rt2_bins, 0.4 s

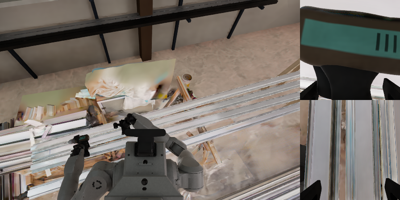R 406 211 1029, -14 49 -86, 96 28 1, 74. L 314 553 940, 53 22 -82, 39 -92 1, 72. Camera -93 -10 2291, 54 -2 -84, -2 -100 1

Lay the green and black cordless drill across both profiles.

0 128 128 128 128 128 128 43 116 145 157 127 132 130 167
